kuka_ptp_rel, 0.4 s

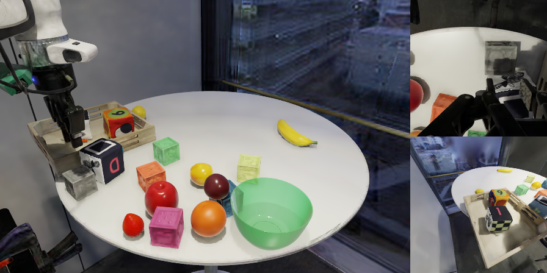R joints 6 -26 12 -160 5 135 12, 346 102 143, 2 -3 -100, -5 100 -3, 37. Camera 185 -490 448, 60 64 -48, 72 -69 0

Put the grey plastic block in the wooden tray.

PTP_REL {A1 0.19, A2 4.24, A3 0.03, A4 -2.25, A5 0.33, A6 6.55, A7 -0.33}
GRIP(74.0)
